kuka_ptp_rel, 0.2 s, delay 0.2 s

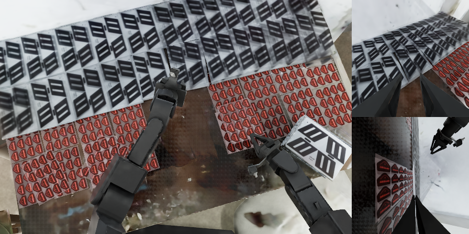R joints -31 46 60 -77 33 -10 -16, 506 -210 69, 69 68 -24, 24 10 97, 1. L joints 42 -4 -31 64 21 12 -45, 663 73 137, 80 -19 -58, -24 -97 -1, 39. Camera 178 34 1373, 28 2 -96, 8 -100 0

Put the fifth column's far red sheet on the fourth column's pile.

R: PTP_REL {A1 0.14, A2 -0.07, A3 -0.11, A4 0.03, A5 0.09, A6 0.03, A7 -0.03}
R: GRIP(0.0)
L: GRIP(40.4)
